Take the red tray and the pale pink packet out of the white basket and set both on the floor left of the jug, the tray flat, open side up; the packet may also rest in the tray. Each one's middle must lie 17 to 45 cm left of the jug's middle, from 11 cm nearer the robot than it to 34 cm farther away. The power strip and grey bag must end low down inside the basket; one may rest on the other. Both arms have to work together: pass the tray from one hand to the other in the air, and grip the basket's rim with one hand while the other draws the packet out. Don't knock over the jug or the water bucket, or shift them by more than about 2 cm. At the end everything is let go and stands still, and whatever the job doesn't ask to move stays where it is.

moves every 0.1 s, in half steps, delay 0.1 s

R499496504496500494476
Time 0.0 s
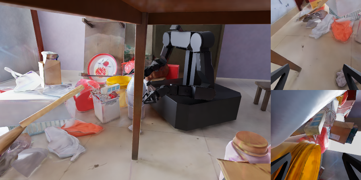C520 R487611612412533465468406490099e561589700 L512618503413540470481529594100e631609523

R498492510494500487476
R492476521486500475488
R488460525479500466500
R480446531478504468500
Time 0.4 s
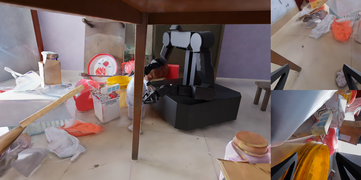C520 R488612614421547461450413498074e561586702 L512618503413540470481529594100e631609523

R476444529477506466500
R471452521481512461500
R461456517487518461500
R451462505491524462500
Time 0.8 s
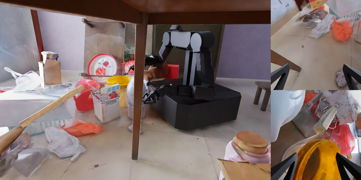C520 R486604617437564456425435514075e555581705 L512618503413540470481529594100e631609523

R447476504496528460500
R447480488496530460500
R449484483498532459500
R452490473501530458500
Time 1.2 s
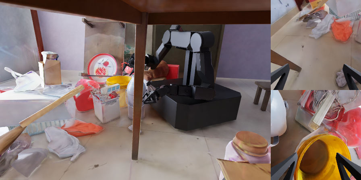C520 R477598618451581467414461533075e542581697 L512618503413540470481529594100e631609523

R453490472503530458500e407468452
R452492469503532458500e383402486
R449494483515532461500
R445494494519532460500
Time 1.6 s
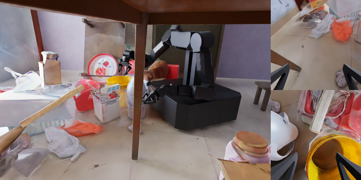C520 R470595612473593475416490553075e522572688 L512618503413540470481529594100e631609523

R448498478513532460500e400372458
R443502481516534463500
R437502485516536463500
R445522460505532481500e448448427
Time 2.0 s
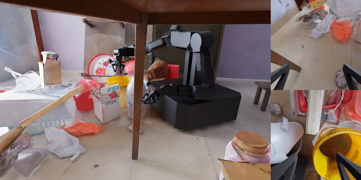C520 R460593607498599486431509572075e504549682 L512618503413540470481529594100e631609523

R449538449500524504500
R484554462496506522500
R504558472495494537500
R525548484496488526500e510514514
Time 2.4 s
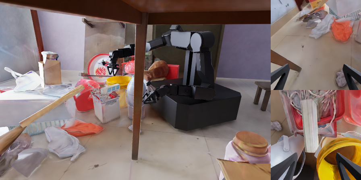C520 R450598599487598484441505581075e498544672 L512618503413540470481529594100e631609523

R526530486496490516500e505502510
R510506495501494509500
R504496495
R502496494
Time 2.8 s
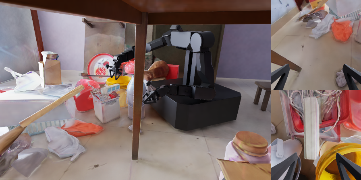C520 R453605598478596482438500578075e500547674 L512618503413540470481529594100e631609523

R501496496
R501496496
R501496496
R501496496
R501496496
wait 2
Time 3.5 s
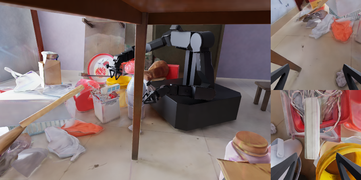C520 R454604597477596482437500578075e500547674 L512618503413540470481529594100e631609523

hold
R503510497
R508520497
R514544497
R522566493
R520582493
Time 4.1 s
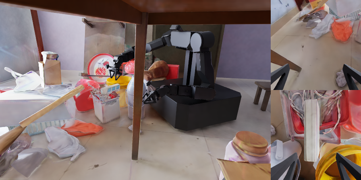C520 R454607597475595481437499577075e500548674 L512618503413540470481529594100e631609523

R511578489
R496572494
R491572496
R494564500
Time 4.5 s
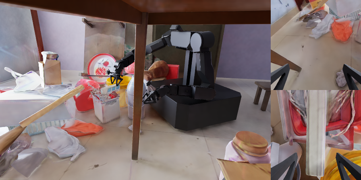C520 R454618594476595480436500577075e500553670 L512618503413540470481529594100e631609523

R497554503
R499534504 L500496500502508501487
R502522505 L501492503504516500487
R505516504 L505482493506530500493
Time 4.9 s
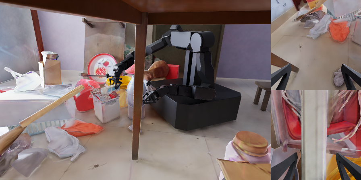C520 R453624593476595481436500577075e500556667 L512618505412541475485526595090e631608521

R505516504 L506472489508542501500
R505516504501500498460 L507462475504544501500
R505516504501500498460 L500460477507548503500
R505514504501500498460 L502472477508548501500
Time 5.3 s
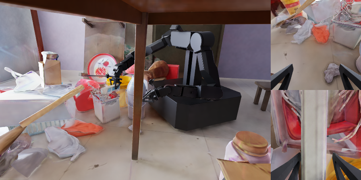C520 R453625593476595481436500577051e500556667 L514613509409541510518515597086e634601505

R502508501501502498479 L504480472507546498500
R504508501501500498482 L502482477510546497500
R502508501501500498482 L501482481510548497500
R502496501501500498482 L497480484515546495500
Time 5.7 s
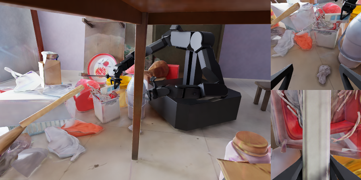C520 R453625594476595481436500577039e501556667 L515606508419536547553507585086e629590487

R500482500 L494480481515544493500
R495448496 L482470487521540489500
R488414491 L471458491530534483500
R487380467485494505490e496472518 L454456498529514475500
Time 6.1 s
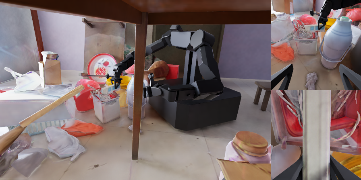C520 R455624595480597485437499577038e500555667 L515597510443525578579492561086e615579475

R485356449473490509490e497472520 L442454502532494465500
R496350432465486508490 L453466517522482464500
R505348429464484506490 L451466522517472466500
R512358412459484508490 L465454536517472472500
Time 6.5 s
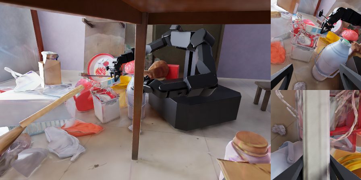C520 R456604586483594470432511573038e499552669 L501588510439520577566459563086e604570470

R521370399455482506490 L464454540514468473500
R539412380456480505490 L466452540514468473500
R549438365455478506490 L466450540515468476500
R561472367459478502490e507562436 L460446543515466476500
